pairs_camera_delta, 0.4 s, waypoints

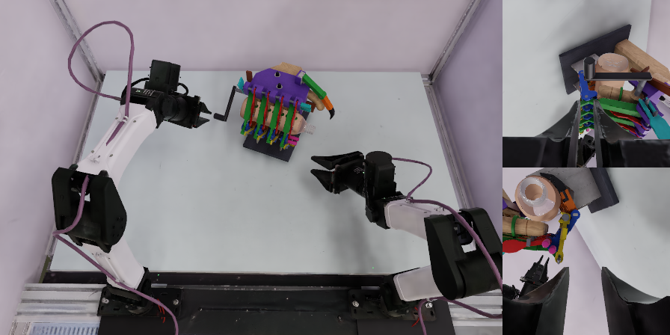R 176 -6 985, -51 -42 75, 3 86 51, 34. L -124 -137 969, 23 -8 97, 29 -95 -15, 12. Camera 958, -1 -51 -86

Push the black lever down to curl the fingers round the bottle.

R: position x=+0 y=+0 z=+0 rotation rx=+0.1 ry=+0.0 rz=+0.0 grip=+2 | L: position x=+1 y=-1 z=-1 rotation rx=+0.2 ry=+0.2 rz=+0.1 grip=+1
